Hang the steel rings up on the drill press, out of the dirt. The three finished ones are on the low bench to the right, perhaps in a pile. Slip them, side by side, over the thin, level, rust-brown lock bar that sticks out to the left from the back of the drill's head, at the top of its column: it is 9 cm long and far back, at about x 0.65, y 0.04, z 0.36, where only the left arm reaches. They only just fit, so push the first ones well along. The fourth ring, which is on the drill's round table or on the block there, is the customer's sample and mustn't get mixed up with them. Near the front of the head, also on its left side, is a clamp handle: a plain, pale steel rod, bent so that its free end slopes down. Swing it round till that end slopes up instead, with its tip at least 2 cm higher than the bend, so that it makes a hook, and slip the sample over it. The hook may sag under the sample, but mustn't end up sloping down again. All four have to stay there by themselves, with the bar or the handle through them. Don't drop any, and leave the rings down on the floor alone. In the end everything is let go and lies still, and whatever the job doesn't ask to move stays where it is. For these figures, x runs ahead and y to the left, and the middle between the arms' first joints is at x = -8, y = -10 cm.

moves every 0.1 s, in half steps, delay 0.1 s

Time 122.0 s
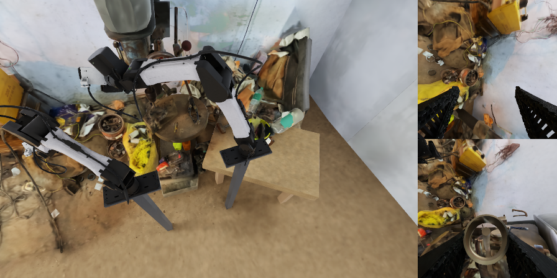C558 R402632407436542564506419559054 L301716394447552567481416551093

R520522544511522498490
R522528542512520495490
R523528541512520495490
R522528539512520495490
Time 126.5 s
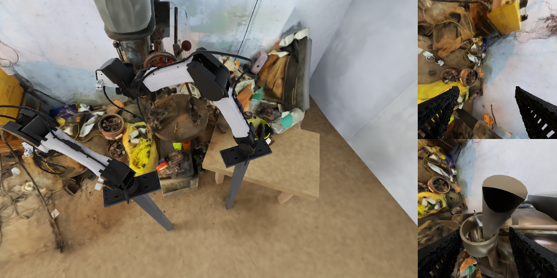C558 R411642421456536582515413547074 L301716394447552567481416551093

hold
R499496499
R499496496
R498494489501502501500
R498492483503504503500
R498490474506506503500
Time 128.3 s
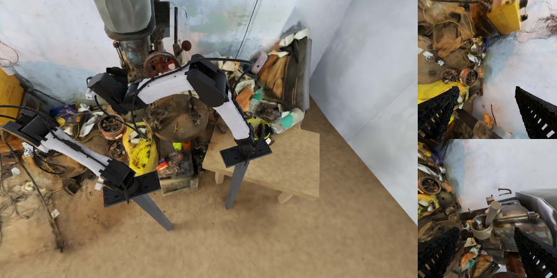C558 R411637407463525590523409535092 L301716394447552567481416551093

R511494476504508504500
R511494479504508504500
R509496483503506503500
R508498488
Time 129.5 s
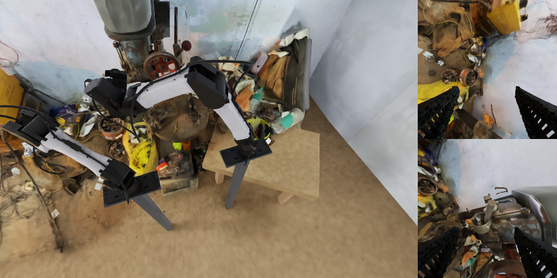C558 R412635403466521592527409531092 L301716394447552567481416551093

R504504502
R504504502
R503504500
R504504502
R503504500
R503504500
R503502500
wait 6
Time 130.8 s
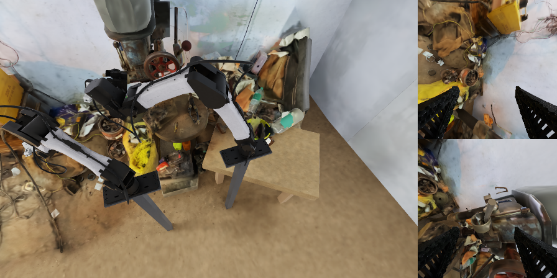C558 R412635403466521592527409531092 L301716394447552567481416551093

hold
hold
hold
hold
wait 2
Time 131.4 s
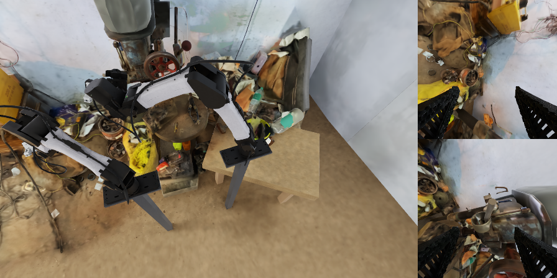C558 R413635403466522592526409531092 L301716394447552567481416551093

hold
hold
hold
hold
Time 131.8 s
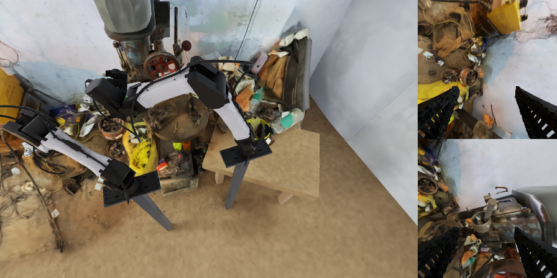C558 R413635403466522592526409531092 L301716394447552567481416551093

hold
hold
hold
hold
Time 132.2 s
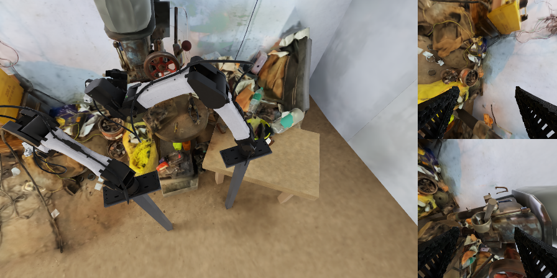C558 R413635403466522592526409531092 L301716394447552567481416551093

done
